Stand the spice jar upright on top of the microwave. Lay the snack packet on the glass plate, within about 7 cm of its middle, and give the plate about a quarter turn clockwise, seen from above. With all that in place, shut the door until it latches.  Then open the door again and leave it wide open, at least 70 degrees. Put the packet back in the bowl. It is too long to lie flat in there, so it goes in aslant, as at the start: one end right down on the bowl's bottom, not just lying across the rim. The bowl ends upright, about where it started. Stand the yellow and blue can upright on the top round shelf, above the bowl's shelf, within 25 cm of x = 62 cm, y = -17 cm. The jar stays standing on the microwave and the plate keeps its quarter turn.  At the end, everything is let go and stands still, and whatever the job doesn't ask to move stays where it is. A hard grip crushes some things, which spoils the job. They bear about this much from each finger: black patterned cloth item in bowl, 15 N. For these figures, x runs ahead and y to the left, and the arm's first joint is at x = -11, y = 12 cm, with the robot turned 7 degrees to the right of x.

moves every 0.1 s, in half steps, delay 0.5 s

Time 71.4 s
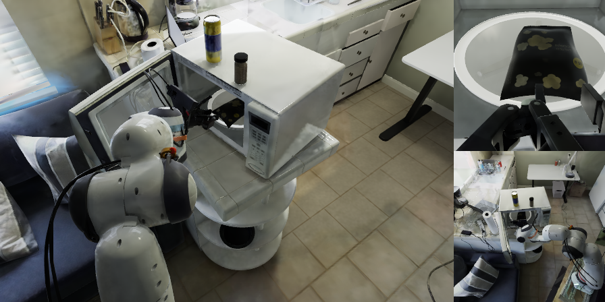C549 R487691463570539560565499424040e458614320

R585524615
R576522613
R546518590500494497500
R525508568
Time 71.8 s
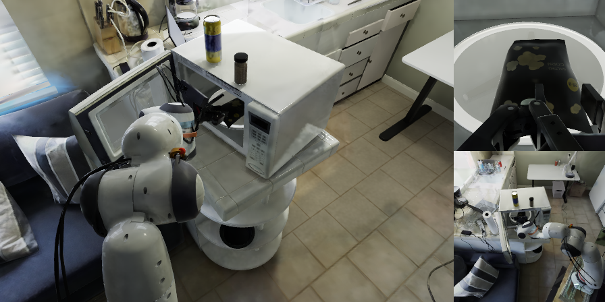C549 R500690470571539558563500422040e462619324

R501530547501494498500
R488554534500492500500
R485552526498492499500
R487540523500494500500
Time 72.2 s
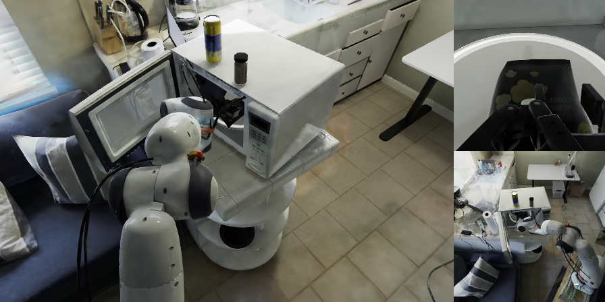C549 R512692479572540557562499422040e467628331

R482522504501492498500
R474514482501490498500
R464516462501488498500
R459514442500488497500
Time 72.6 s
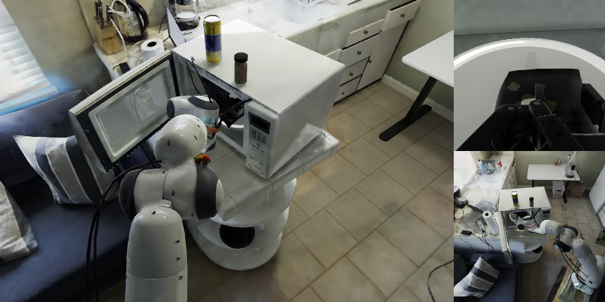C549 R515696484572540557562499422040e469634335

R456514427498488499500
R455516419496488499500
R457516413496488499500
R459516410496488499500
